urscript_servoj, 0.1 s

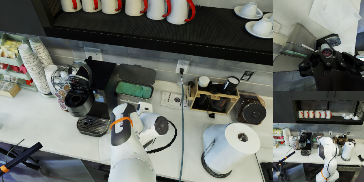R joints 22 -6 -10 -137 61 152 -95, 568 167 214, 42 53 -74, -81 58 -4, 49. Camera 94 3 1029, 63 16 -76, 25 -97 1
servoj([0.3864, -0.1106, -0.1715, -2.3863, 1.0734, 2.6587, -1.6624])
rq_move(112)

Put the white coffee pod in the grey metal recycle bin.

servoj([0.3770, -0.0040, -0.2315, -2.2124, 1.3576, 2.6126, -1.8278])
rq_move(227)
